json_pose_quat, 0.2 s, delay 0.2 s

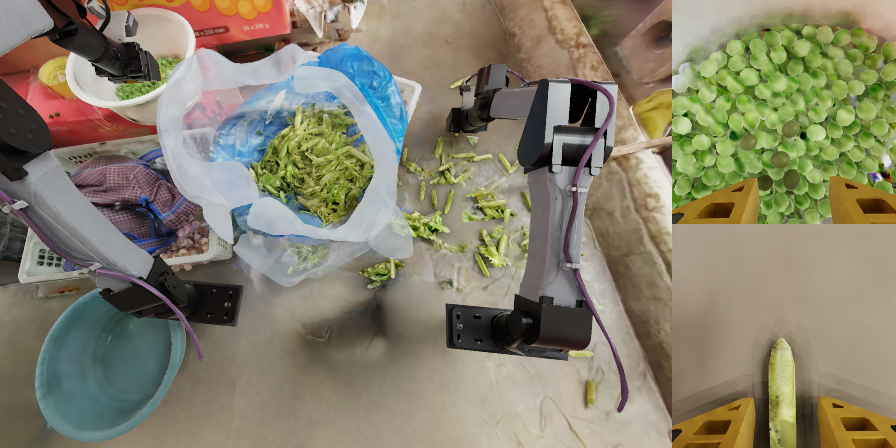R 590 -314 17, 46 3 -89, 7 -100 0, 28. L 482 484 277, 42 6 -91, 15 -99 0, 31. Camera 25 -16 737, 28 7 -96, 9 -99 -5
{"right": {"position": [0.590, -0.314, 0.017], "rotation": [0.008, -0.971, -0.032, -0.236], "gripper": 0.028}, "left": {"position": [0.482, 0.484, 0.277], "rotation": [0.015, -0.974, -0.072, -0.215], "gripper": 0.031}}

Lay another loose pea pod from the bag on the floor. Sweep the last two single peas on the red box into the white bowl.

{"right": {"position": [0.586, -0.309, 0.044], "rotation": [0.009, -0.971, -0.035, -0.235]}, "left": {"position": [0.481, 0.490, 0.294], "rotation": [0.017, -0.973, -0.077, -0.218]}}
